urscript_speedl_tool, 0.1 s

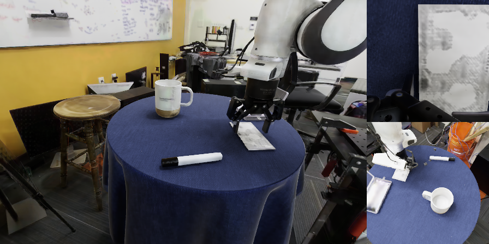R 210 259 465, 0 100 1, 100 0 9, 88. Camera 269, 2 45 89, 100 -5 0

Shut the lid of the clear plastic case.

speedl(in_tool([0.041, 0.141, -0.087, 0.00, 0.00, 0.00]), a=5)
rq_move(1)
